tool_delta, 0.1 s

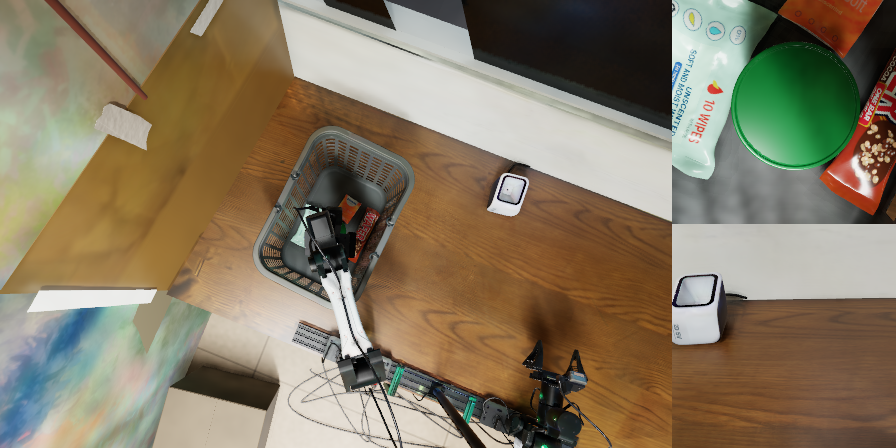R 596 1201 -175, 25 10 96, 97 3 -25, 97. L -8 1207 122, 5 95 30, 100 -3 -5, 87. Camera 1390, 0 99 14, 100 0 0

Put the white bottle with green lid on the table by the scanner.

R500500500 L497500513502497502499
